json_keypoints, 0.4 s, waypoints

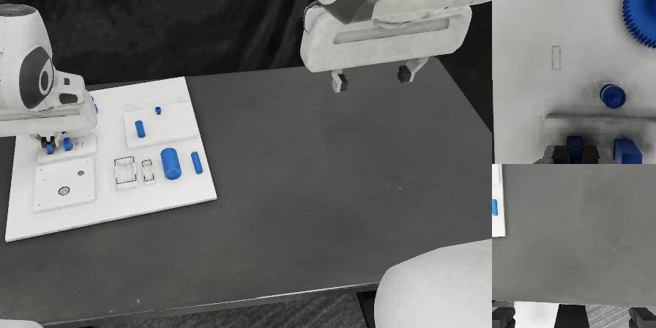R 334 -242 320, 1 -2 -100, 2 -100 2, 78. L 589 296 36, -6 11 -99, 9 -99 -12, 8. Camera -122 5 700, 66 -11 -75, -17 -99 0
{"right": {"points": [332.1, -240.0, 440.3, 332.6, -193.3, 319.4, 334.8, -291.2, 321.3]}, "left": {"points": [595.7, 282.3, 155.5, 589.8, 281.6, 34.9, 587.4, 309.4, 38.1]}}

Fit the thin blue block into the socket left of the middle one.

{"left": {"points": [585.2, 298.4, 155.3, 586.9, 286.5, 35.3, 585.0, 310.3, 35.3]}}
